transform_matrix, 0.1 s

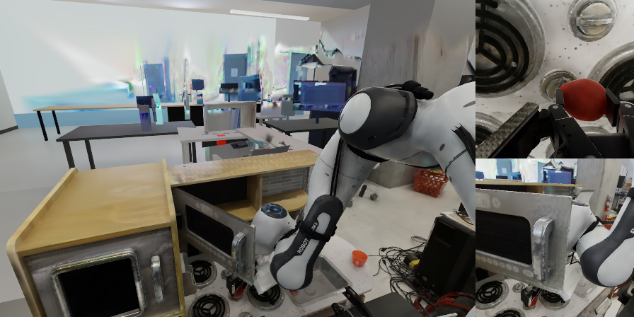R 556 139 61, 18 24 -95, -41 90 15, 43. Camera 6 306 720, 90 -27 -33, -29 -96 0
matrix: -0.893 -0.414 0.178 0.556 -0.368 0.897 0.243 0.139 -0.261 0.152 -0.953 0.061; gripper: 0.043

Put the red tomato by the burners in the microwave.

matrix: -0.901 -0.332 0.279 0.567 -0.271 0.934 0.234 0.109 -0.338 0.136 -0.931 0.143; gripper: 0.003
